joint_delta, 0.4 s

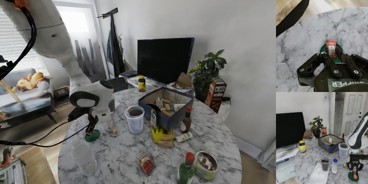R joints 0 27 15 -141 39 148 29, 356 172 44, -32 37 -87, 79 61 -3, 32. Camera 227 -353 524, 66 58 -47, 63 -77 -7

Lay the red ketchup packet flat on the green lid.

R494541507518518520483510
